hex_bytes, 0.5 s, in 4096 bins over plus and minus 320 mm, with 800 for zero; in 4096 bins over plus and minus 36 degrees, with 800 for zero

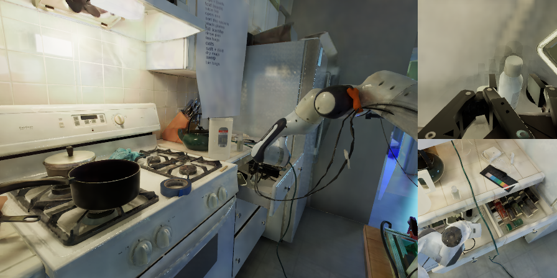R 300 474 1132, -19 89 42, -94 -28 17, 43. Camera 328, 1 21 98, 100 -5 0

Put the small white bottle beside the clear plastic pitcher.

802802808800800800823
